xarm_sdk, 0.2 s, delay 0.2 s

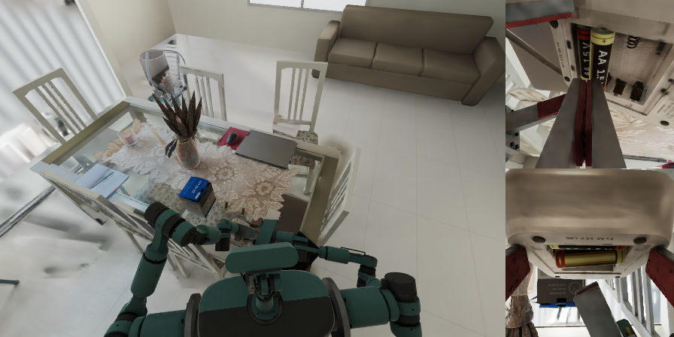R 410 19 52, 42 79 -44, -89 46 0, 71. L 416 40 79, 35 -27 -90, 48 87 -8, 0. Camera -90 20 1130, 65 -4 -76, -10 -99 -3
right.set_servo_cartesian([409.7, 18.8, 52.1, -179.4, 63.7, -116.9])
right.set_gripper_position(703)
left.set_servo_cartesian([415.7, 39.6, 78.7, -174.8, 25.9, 153.4])
left.set_gripper_position(0)

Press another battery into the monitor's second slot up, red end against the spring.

right.set_servo_cartesian([409.9, 19.0, 52.2, -179.3, 63.7, -116.8])
right.set_gripper_position(700)
left.set_servo_cartesian([424.7, 37.9, 72.5, -174.9, 25.8, 153.4])
